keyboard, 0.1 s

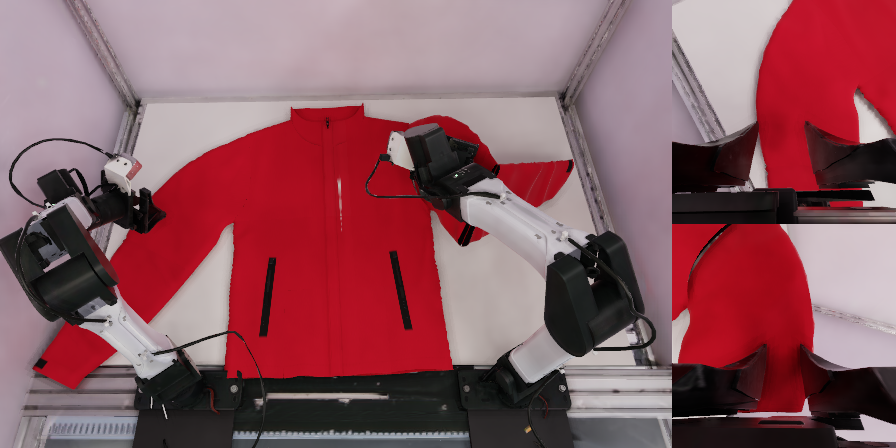R 227 755 573, 26 54 80, 22 -84 50, 44. L -442 887 554, 43 55 71, 86 -2 -51, 67. Camera 954, -2 87 49, 100 3 0

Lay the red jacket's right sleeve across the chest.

R> a6 r1 s1 l2 x44
